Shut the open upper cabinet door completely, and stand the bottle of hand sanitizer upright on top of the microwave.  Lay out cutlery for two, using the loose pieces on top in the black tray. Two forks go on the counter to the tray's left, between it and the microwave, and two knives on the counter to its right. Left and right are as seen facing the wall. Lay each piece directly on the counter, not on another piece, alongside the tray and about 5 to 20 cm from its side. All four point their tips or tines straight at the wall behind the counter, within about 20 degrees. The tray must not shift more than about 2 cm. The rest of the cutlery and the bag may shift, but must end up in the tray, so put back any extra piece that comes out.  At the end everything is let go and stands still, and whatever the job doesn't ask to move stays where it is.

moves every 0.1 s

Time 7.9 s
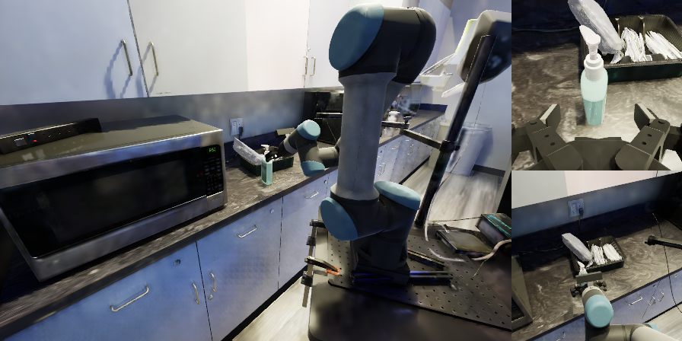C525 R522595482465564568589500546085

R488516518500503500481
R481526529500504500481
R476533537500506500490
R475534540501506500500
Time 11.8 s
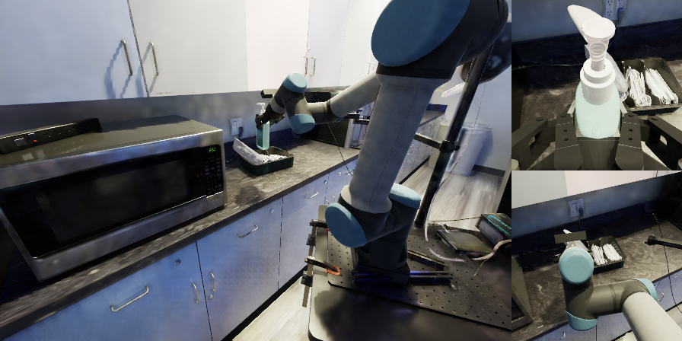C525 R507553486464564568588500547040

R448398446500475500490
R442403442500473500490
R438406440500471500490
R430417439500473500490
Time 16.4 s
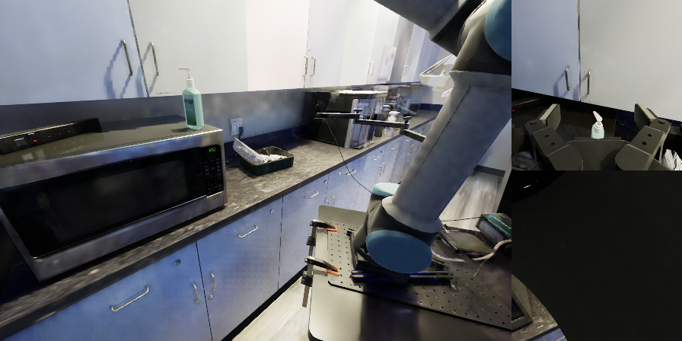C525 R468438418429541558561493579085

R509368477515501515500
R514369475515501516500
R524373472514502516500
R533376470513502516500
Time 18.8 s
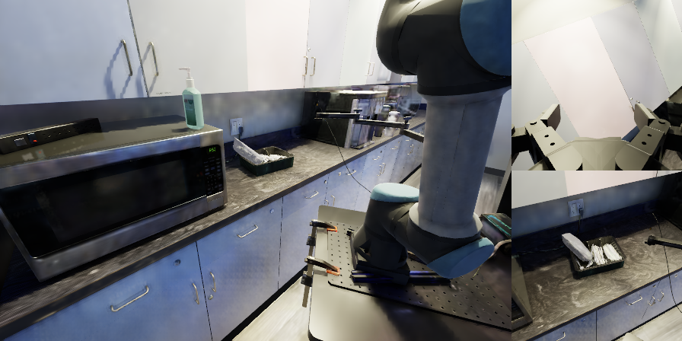C525 R600373407479501598588544519085

R604567535479512505500
R598568536480511504500
R579559531483508503500
R563549526486506502500
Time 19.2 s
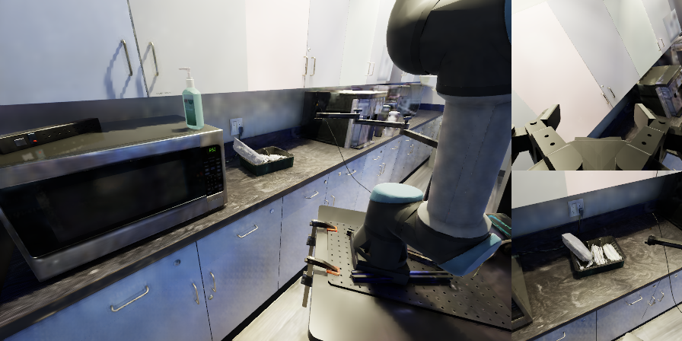C525 R623388414488516598587549503085

R542534518490504501500
R526522512494502500500
R516513508496501500500
R509507505
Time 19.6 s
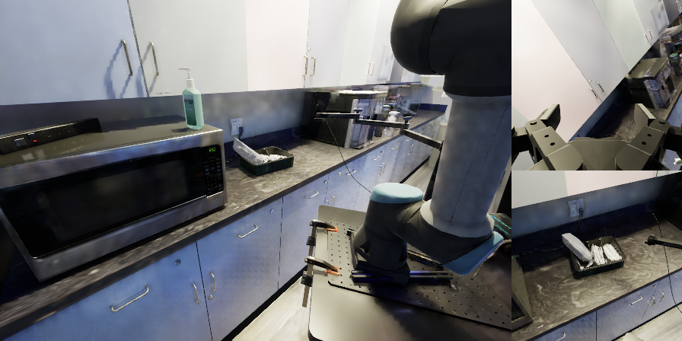C525 R631395417490522597587549498085

R506504503
R505503503
R503502502
R502501501
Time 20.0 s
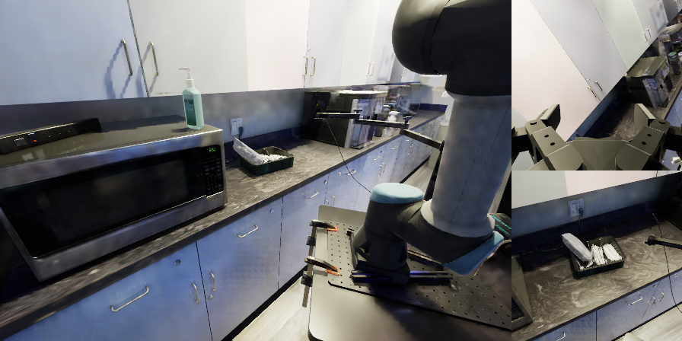C525 R632395418490523597587549497085

hold
hold
hold
hold
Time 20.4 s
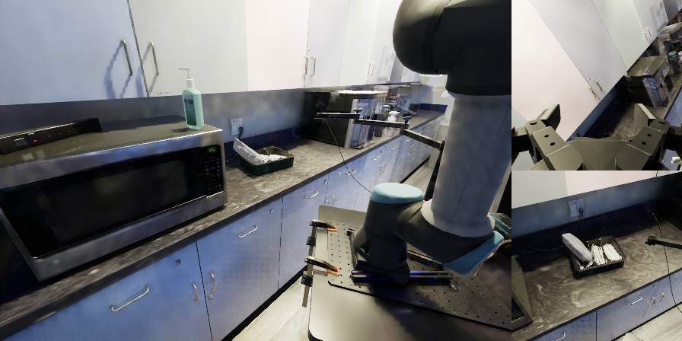C525 R632396418490523597587550497085

hold
R504512513497496498460
R508525526494491495460
R509545549491483489460
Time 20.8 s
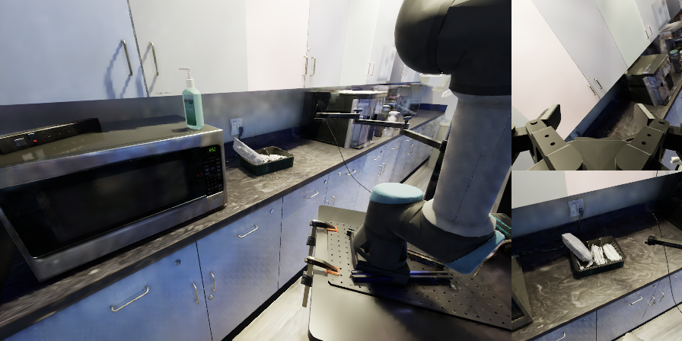C525 R633398421488525596588548499077

R508560567488477483460
R498571582489470473460
R488577591490464465461
R473578595495458456471
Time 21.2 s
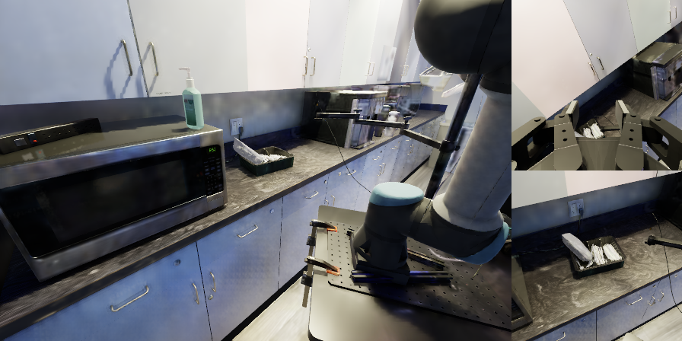C525 R634414439472538588594531516037

R461577596500453449473
R448575594505449445486
R440573592509446444500
R431573587512445446500
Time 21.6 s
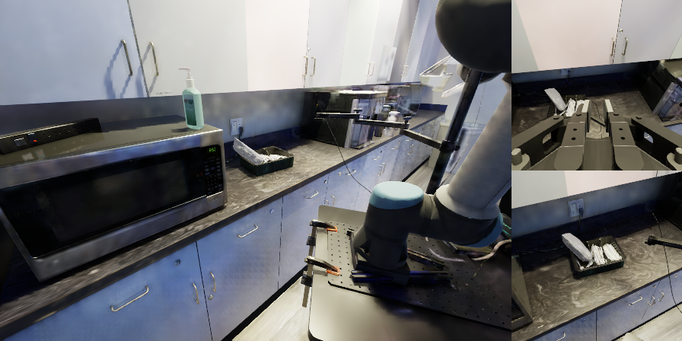C525 R624431462459552575584490554016

R425573583514444449500
R420574577515445453500
R416575573515445456500
R414578567515447459500
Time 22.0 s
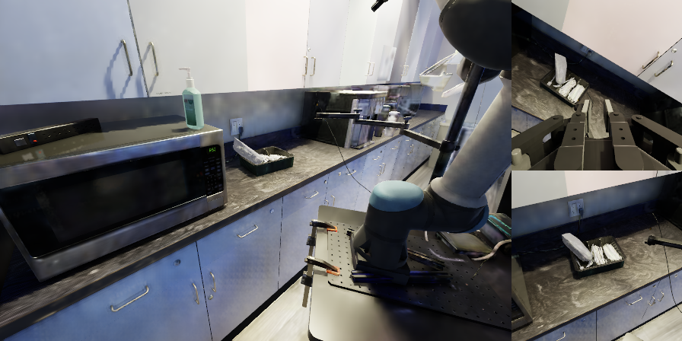C525 R606449481451563560540455580016

R413580563514448461500
R414584558513449464500
R414586555512450466500
R417591551511451468500
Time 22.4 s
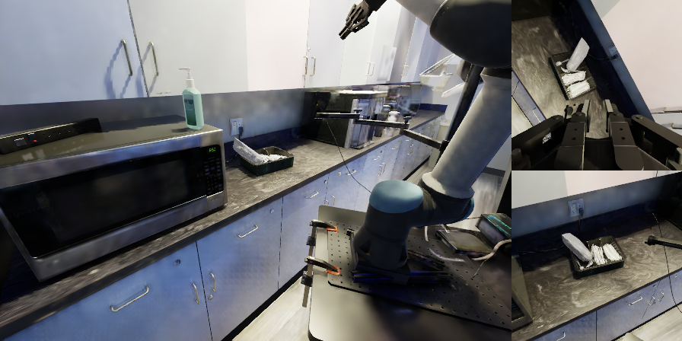C525 R585468496449573546489441580016

R419594549510452469500
R423598546509453470500
R426602544508454470500
R432607541506455471500
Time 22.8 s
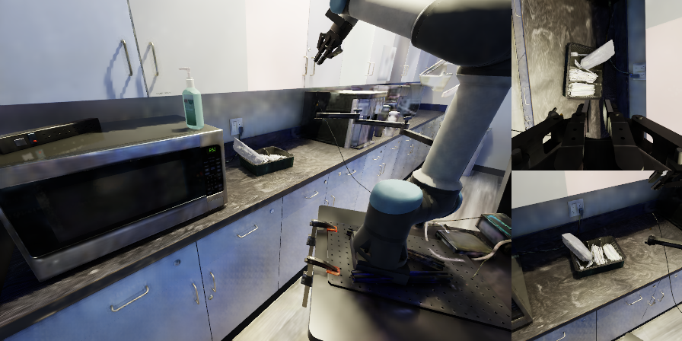C525 R567491507453582532445444562016

R437610539505456472500
R444615537503457472500
R450618535501457473500
R457621534499458474500
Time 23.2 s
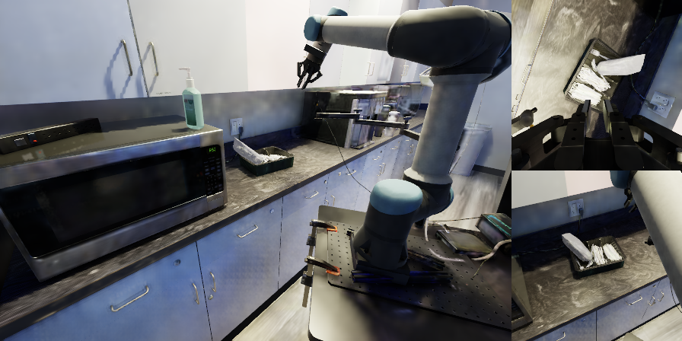C525 R553518517464591520416459535016

R463623532498459474500
R470626530496459475500
R475627529495460476500
R479628528493461477500
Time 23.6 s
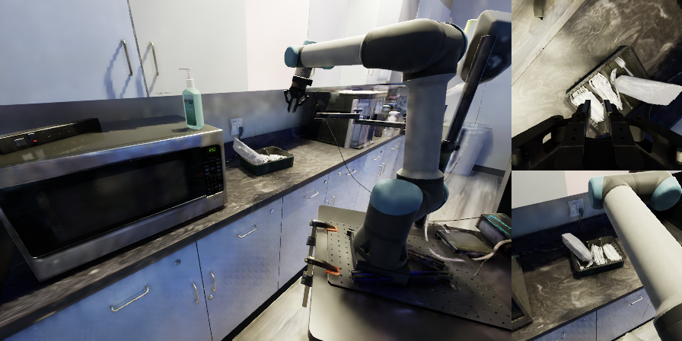C525 R545547525480598508402479504016

R482629528492461478500
R483628530490464480500
R483628532490465481500
R476621542491472485500
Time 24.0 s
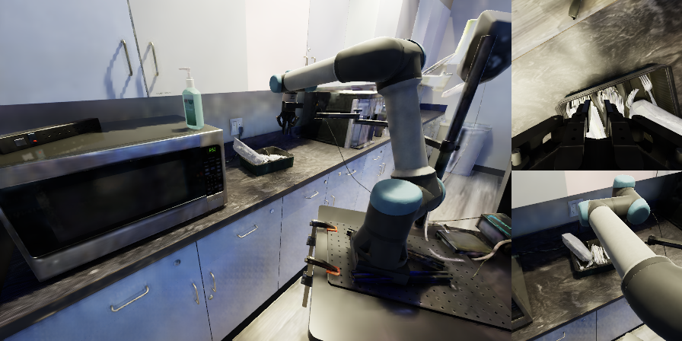C525 R541578532496600497403496475016

R469615550492477488500
R460597558496487493500
R453582564499495497500
R457561556501500500500
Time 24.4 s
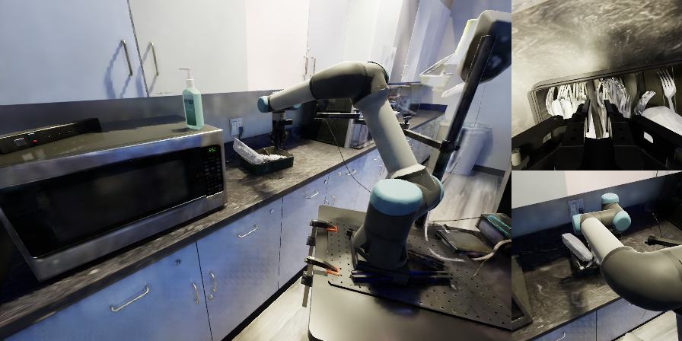C525 R533602545504600492407501462016

R462544547502503502500
R473528532501503502500
R482517519
R489509510
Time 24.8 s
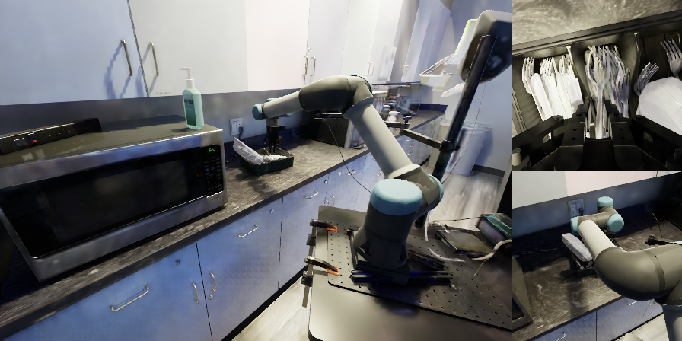C525 R526610554503600493407500464016

R494505505
R496503502
R497502501
R498502500
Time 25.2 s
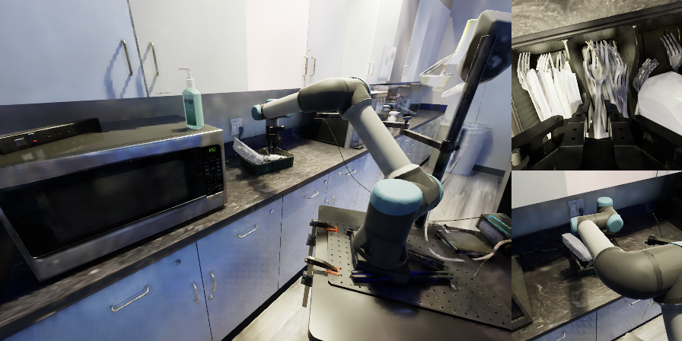C525 R525611555502600493406500465016

hold
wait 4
R502508497
R503517495
R504523494
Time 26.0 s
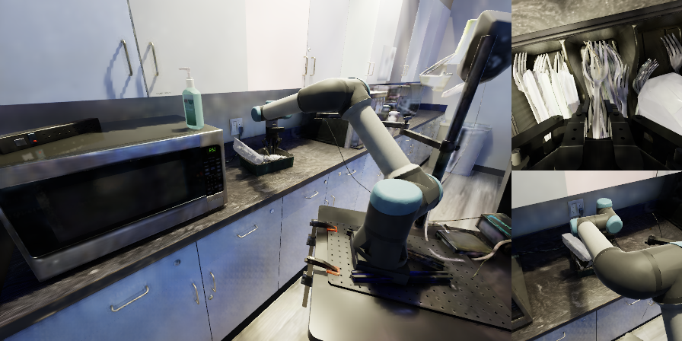C525 R525613555502600493406500465016

R504526493
R503523495
R502519496
R501513497
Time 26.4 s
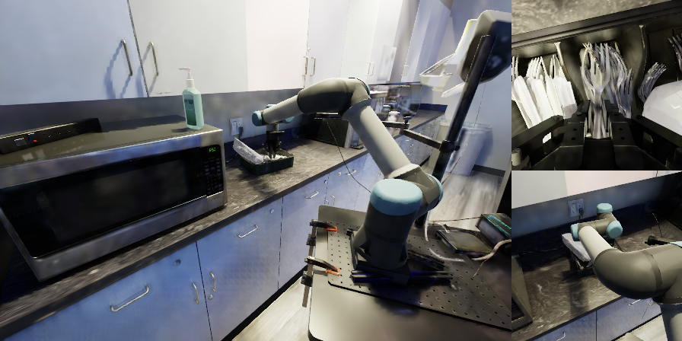C525 R525619553502600493406500465016

R501509498
R501505499
R501503499
R501502500
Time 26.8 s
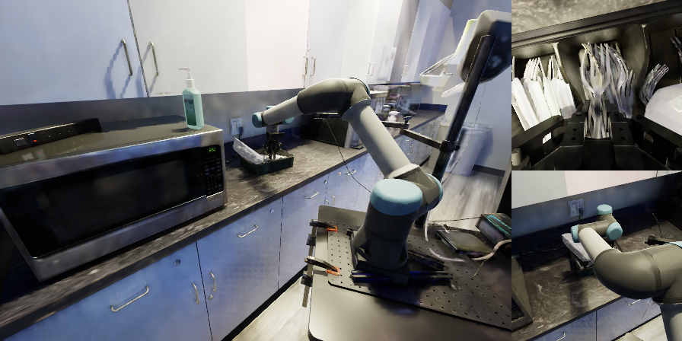C525 R525620553502600493406500465016

R501502500
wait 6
R500500500
R500501500
hold
hold
hold
hold
R500501500500500500484
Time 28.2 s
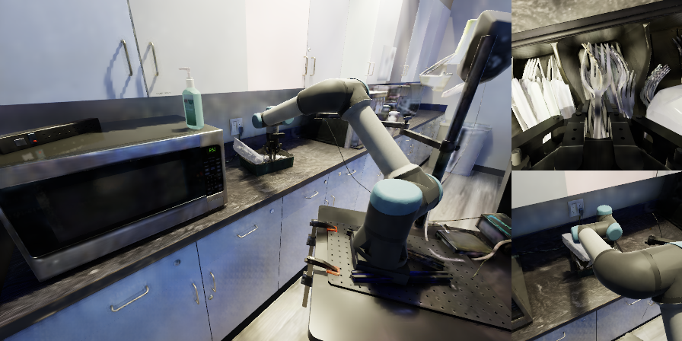C525 R525621553502600493406500465016

R500501500500500500484
R500500500500500500484
hold
R500494500500500500491
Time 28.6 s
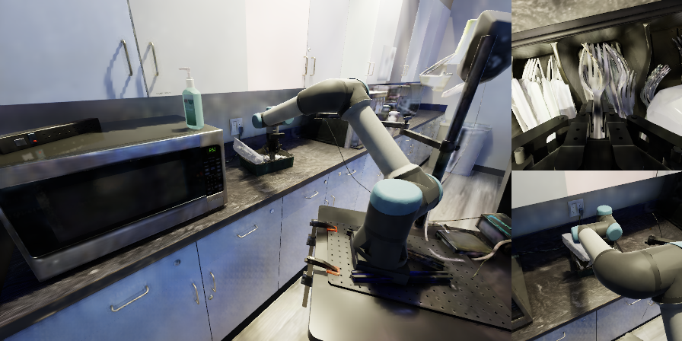C525 R525621553502600493406500465009

R500489500500500500491
R500476500500500500491
R500464500
R500457501
